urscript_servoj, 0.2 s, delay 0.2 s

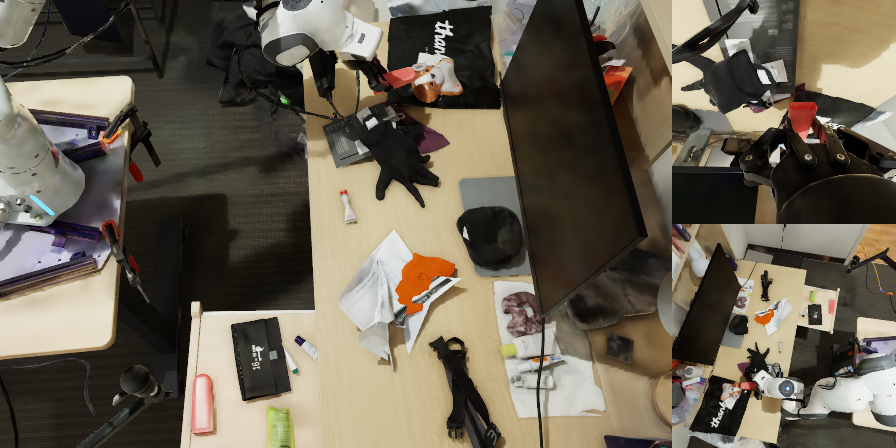R joints 28 47 -10 -103 23 184 -7, 742 204 121, 55 8 -83, -15 99 0, 40. Camera 524 -660 1140, 6 44 -90, 99 -10 1
servoj([0.4916, 0.8181, -0.1764, -1.7972, 0.3960, 3.2035, -0.1209])
rq_move(138)

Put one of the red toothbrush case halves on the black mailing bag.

servoj([0.3957, 1.1534, -0.0234, -1.1936, 0.2591, 3.0150, -0.2452])
rq_move(255)
